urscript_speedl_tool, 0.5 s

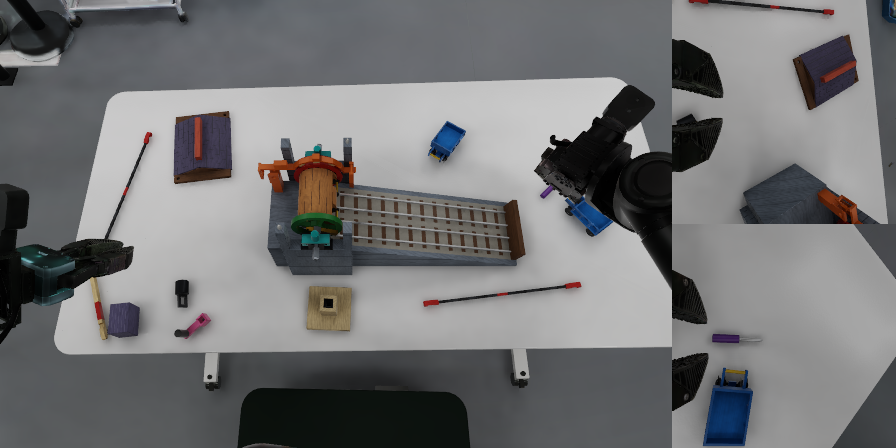R 382 777 404, 25 92 30, 71 3 -70, 28. L -368 687 252, 34 78 53, 92 -15 -37, 21. Camera 860, -3 92 39, 100 4 0

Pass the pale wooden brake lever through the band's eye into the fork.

speedl(in_tool([-0.001, -0.004, 0.023, -0.11, -0.05, 0.13]), a=5) # right
rq_move(178) # right
speedl(in_tool([-0.090, -0.066, -0.013, 0.31, -0.10, -0.31]), a=5) # left
rq_move(198) # left
